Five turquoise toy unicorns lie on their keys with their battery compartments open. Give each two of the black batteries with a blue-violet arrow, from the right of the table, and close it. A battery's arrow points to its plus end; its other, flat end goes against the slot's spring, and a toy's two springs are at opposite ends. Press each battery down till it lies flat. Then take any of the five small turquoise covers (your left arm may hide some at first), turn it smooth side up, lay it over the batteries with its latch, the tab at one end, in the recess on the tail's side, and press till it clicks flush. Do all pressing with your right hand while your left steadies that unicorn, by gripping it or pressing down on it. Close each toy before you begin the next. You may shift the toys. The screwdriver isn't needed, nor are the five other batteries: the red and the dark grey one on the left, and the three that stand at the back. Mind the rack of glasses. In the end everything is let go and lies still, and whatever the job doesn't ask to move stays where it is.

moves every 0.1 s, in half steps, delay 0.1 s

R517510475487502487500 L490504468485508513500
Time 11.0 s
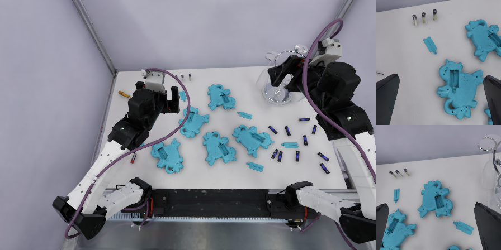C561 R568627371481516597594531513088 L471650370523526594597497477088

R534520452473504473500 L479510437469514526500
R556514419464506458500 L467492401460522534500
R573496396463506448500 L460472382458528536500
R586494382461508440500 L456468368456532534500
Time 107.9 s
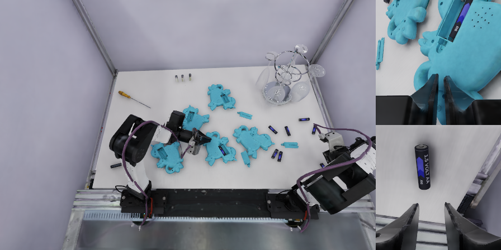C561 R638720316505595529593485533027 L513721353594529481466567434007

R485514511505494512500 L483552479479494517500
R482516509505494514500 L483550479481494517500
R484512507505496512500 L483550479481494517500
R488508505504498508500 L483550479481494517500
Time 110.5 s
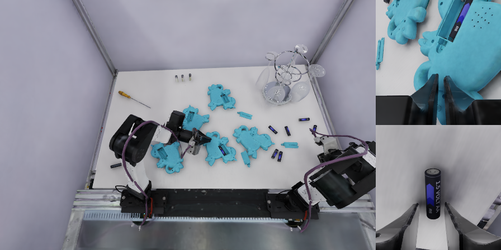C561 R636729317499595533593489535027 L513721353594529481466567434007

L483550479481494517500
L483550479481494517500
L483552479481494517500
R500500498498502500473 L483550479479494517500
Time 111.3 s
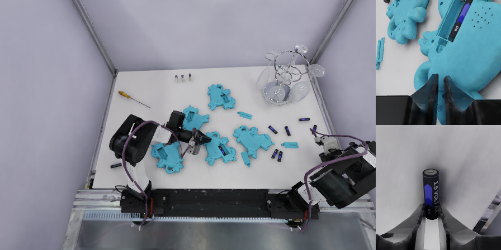C561 R637729318500594533593488535013 L513721353594529481466567434007

R500500500498500500488 L483550479481494517500
R486476491494502506490 L483550479481494517500
R471452483491502512490 L483550479481494517500
R453420488487506515490 L483550479479494517500
R442390499487506515490 L483550479479494517500
R413400516489508513490 L483550479481494517500
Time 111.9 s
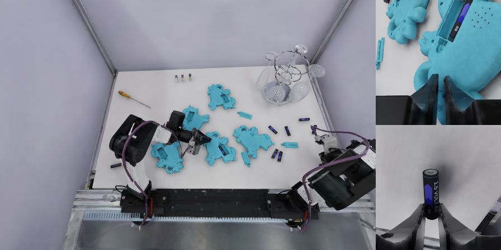C561 R633724316496596528594494534013 L513721353594529481466567434007

R383424522487510515490 L483550479481494517500
R357460521483512517490 L483550479481494517500
R355476521481514515490 L483550479479494517500
R359484523483518511490 L483550479479494517500
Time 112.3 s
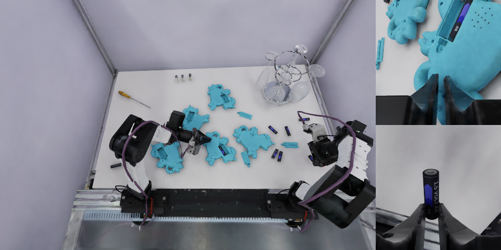C561 R616714323491597523592500539013 L513721353594529481466567434007

R359488523482520507490 L483550479481494517500
R353490525484520503490 L483550479481494517500
R349488529484520501490 L483550479479494517500
R344488540486518499490 L483550479479494517500
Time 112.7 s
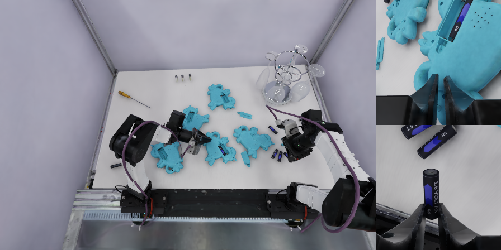C561 R592714326486598512590508542013 L513721353594529481466567434007

R340482552490518496490 L483550479481494517500
R337482558496516494490 L483550479481494517500
R335484556498514492490 L483550479481494517500
R339486556502510492490 L483552479479494517500
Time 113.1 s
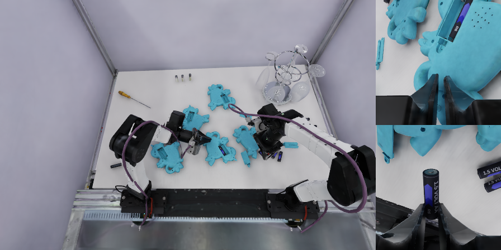C561 R566714330490599500590509544013 L513721353594529481466567434007

R342486554502508492490 L481550479481494517500
R360490549504506492490 L483550479481494517500
R374492544506504494490 L483550479481494517500
R413504530504502494490 L483550479479494517500
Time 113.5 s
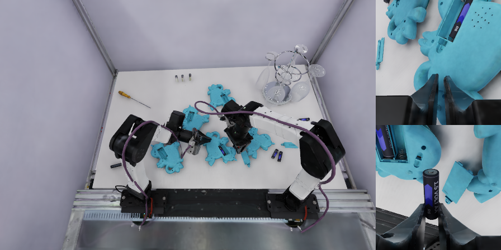C561 R540715338493600500589506545013 L513721353594529481466567434007

R443512519504502494490 L483550479479494517500
R477506511 L483550479481494517500
R490496510 L483550479481494517500
R493484514 L483550479481494517500
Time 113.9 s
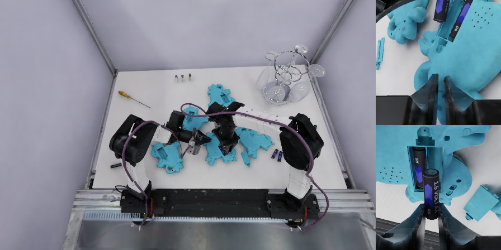C561 R531719339497600498589504545013 L513721353594529481466567434007

R495482514 L483550479479494517500
R493482512 L483550479479494517500
R496484510 L483550479481494517500
R498490504 L483550479481494517500
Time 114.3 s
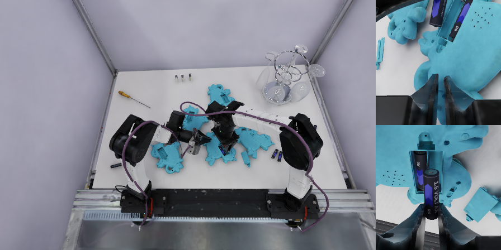C561 R530718341496600501590503544013 L513721353594529481466567434007

R502494500 L483550479481494517500
R502496498 L483552479479494517500
L483550479479494517500
L483550479479494517500
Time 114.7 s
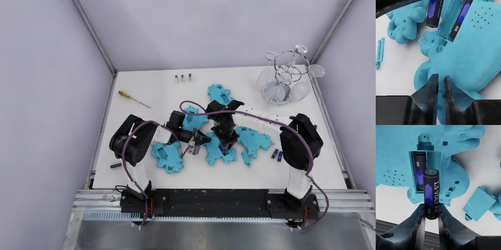C561 R530717341496600501590503544013 L513721353594529481466567434007

L483550479481494517500
L483550479481494517500
R500506500498498498490 L483550479481494517500
R502516498496498496490 L483550479481494517500
R504524496494498494490 L483550479479494517500
R506534494490498492490 L483550479481494517500
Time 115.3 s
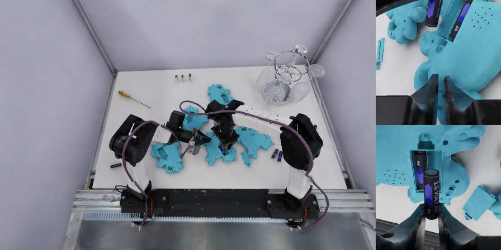C561 R530717341496600501590503544013 L513721353594529481466567434007

R506536492490498492490 L483550479479494517500
R506532494492498492490 L483550479481494517500
R504522496494500494490 L483550479481494517500
R504516496496500496490 L483550479479494517500
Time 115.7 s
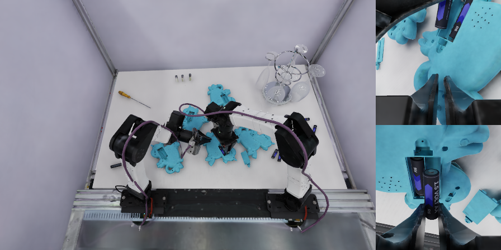C561 R531720340499600498590501544013 L513721353594529481466567434007

R502514496 L483550479481494517500
R502512496 L483550479481494517500
R502512496 L483550479479494517500
R504512496 L483550479481494517500
R504512498 L483550479481494517500
R502508498 L483550479481494517500
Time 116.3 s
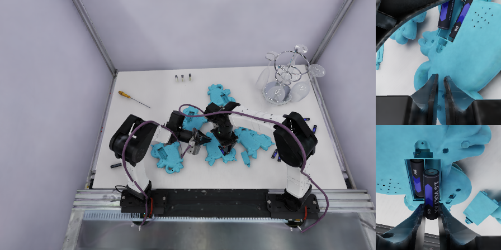C561 R531721340500600497590501544013 L513721353594529481466567434007

R502506498 L483552479479494517500
L483552479479494517500
L483550479481494517500
L483550479481494517500
R495502512506500504490 L483550479481494517500
R487504527512500505490 L483552479481494517500
R480502537516500509490 L483550479481494517500
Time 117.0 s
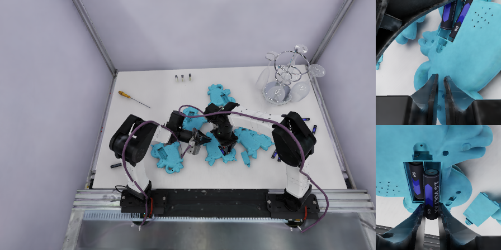C561 R531722340501600497590501544013 L513721353594529481466567434007

R474500545519500511490 L483550479481494517500
R478500539516500509490 L483552479479494517500
R480498535514500509490 L483550479481494517500
R487500525510500506514 L483550479479494517500
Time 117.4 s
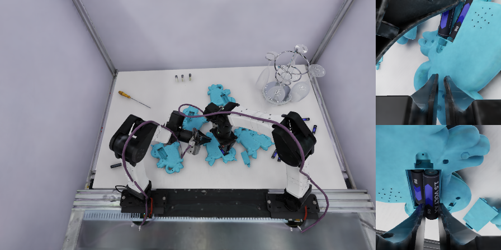C561 R530722342500600499590501544013 L513721353594529481466567434007

R493500514506500504508 L483550479481494517500
R497490512506500504507 L483550479481494517500
R500480504504500504500 L483550479481494517500
R498474502504500506500 L483550479481494517500
